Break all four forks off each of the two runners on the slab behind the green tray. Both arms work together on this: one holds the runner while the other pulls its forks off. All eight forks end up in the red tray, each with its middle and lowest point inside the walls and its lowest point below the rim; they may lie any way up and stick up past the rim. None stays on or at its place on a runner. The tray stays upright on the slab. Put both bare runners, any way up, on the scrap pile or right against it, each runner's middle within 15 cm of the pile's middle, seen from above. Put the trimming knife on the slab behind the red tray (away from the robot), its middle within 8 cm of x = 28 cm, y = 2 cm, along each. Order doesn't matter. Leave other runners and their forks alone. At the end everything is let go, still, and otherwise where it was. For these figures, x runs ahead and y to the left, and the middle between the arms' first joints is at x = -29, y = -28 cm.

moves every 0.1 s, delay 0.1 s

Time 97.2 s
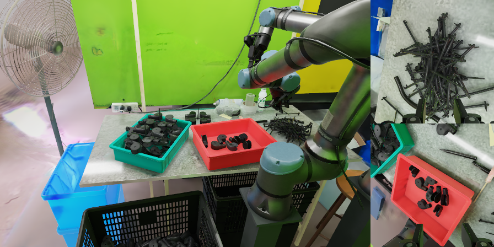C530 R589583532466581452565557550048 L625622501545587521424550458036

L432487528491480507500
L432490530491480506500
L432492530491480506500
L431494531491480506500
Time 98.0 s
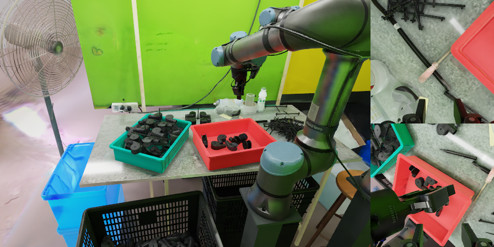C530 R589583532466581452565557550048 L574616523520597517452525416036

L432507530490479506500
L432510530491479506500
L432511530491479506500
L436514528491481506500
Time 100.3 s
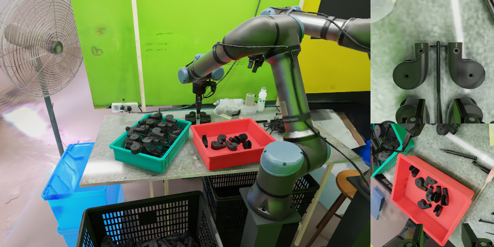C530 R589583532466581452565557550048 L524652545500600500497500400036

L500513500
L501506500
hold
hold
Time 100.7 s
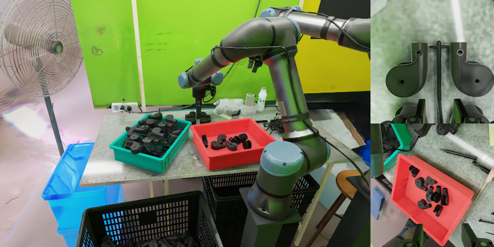C530 R589583532466581452565557550048 L524656545500600500497500400036

L501506500500500500464
L502511499500500500464
L502508499500500500465
L501502500500500500480
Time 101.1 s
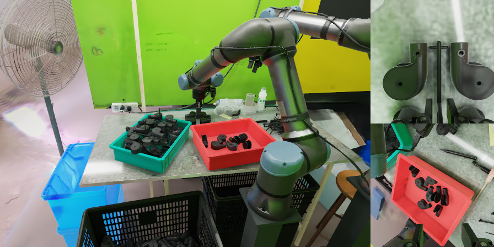C530 R589583532466581452565557550048 L524658545500600500497500400012

L501498501500500500495
L501498501500500500495
L501490501500500500495
L500482501
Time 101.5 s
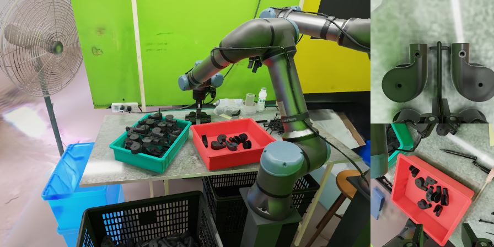C530 R589583532466581452565557550048 L525659544500600500497500400005

L500467501
L500458501
L498446497
L497440492
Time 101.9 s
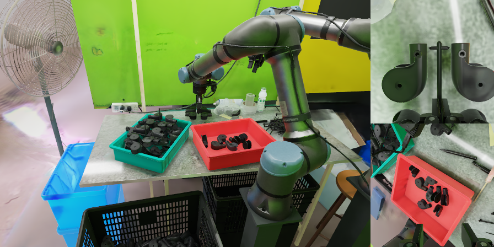C530 R589583532466581452565557550048 L525648544501600500497500400005

L496451487498489495495
L496466485495478490495
L495480485493469485495
L495483484492469484495
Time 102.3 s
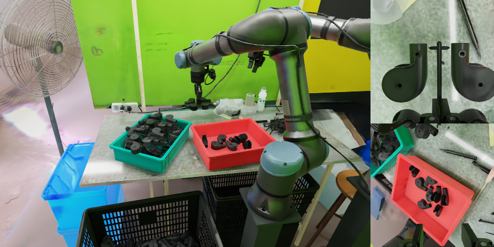C530 R589583532466581452565557550048 L523632539509600496514495401005

L495488483492468483495
L495489481492468483495
R490503499 L494490480492467484495
R480506498501500501500 L494490479492468484495
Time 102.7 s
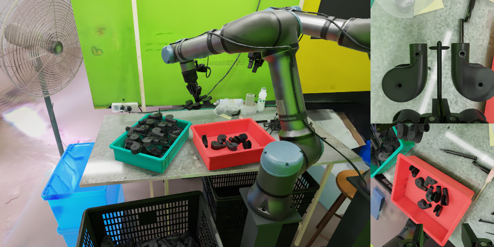C530 R589583532466581452565557550048 L522627533532594494550478416005

R465510497502501502500 L493490478492468484495
R459513497502502502500 L493489478492468483495
R448517496502503502500 L494489478492467483495
R442520495502503502500 L494490479492468483495
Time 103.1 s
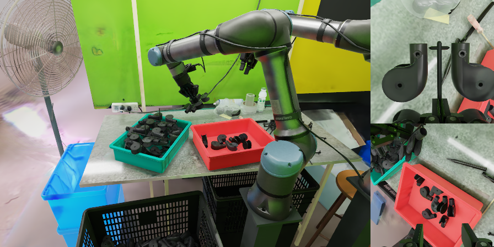C530 R577586531463581455565557550048 L519624525553585502572457446005

R435522494503503502500 L494489478492468484495
R432523494503503502500 L493489478492468484495
R430522494504503503500 L493489478492467484495
R431522494503503503500 L493490479492468484495
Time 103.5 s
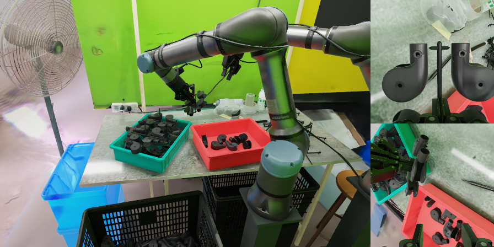C530 R553593529459582459565557550048 L517621517565573519576437483005

R435518491503503502500 L493489479492468484495
R439515487503503502500 L493489479492468483495
R449508483 L493489480492468484495
R457505481 L493490480492470484495
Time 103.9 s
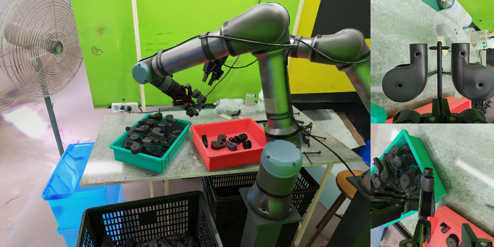C530 R529599525455582464565557550048 L514618509568562539560422520005

R469501482 L495493488495482491495
R476501484 L498496495498493496495
R488500491
R494501497
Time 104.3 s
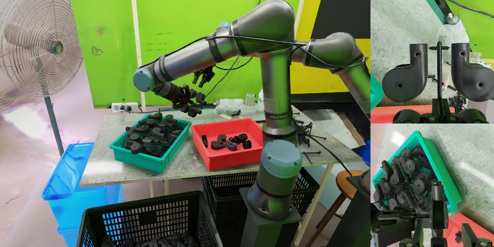C530 R518599518455582465565557550048 L512616505565557550545418536005

R499502501
R499502501
R500502501
R500502501
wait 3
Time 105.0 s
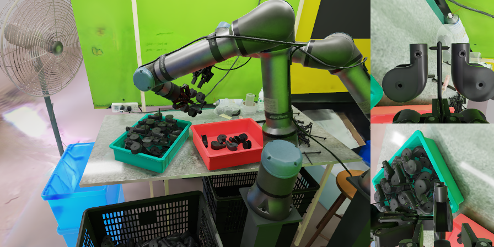C530 R517599518455582465565557550048 L513616505565557550545418536005

hold
R497506499
R494512497499499501500
R491520494
R489522491
